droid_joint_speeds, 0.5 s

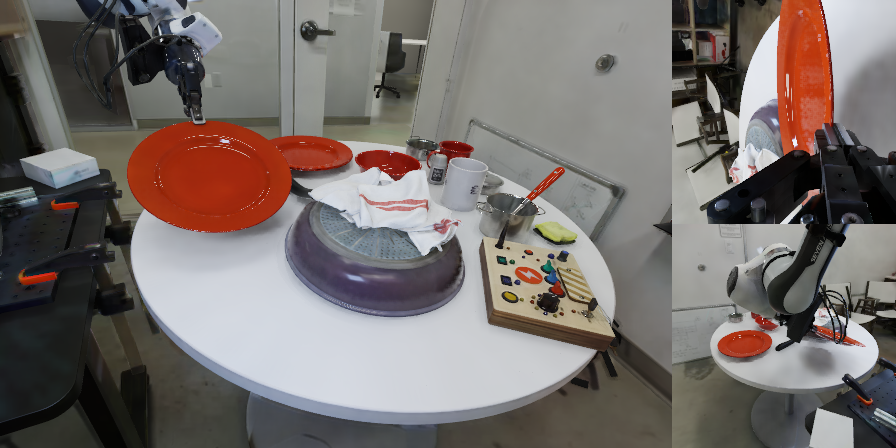R joints 54 18 -16 -135 -40 108 63, 376 95 171, 3 -83 -56, -5 56 -83, 3. Camera 315 -607 365, 39 76 -52, 90 -42 7

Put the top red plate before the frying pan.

[-0.06, 0.28, 0.01, 0.01, 0.04, 0.23, 0.14, 1.00]
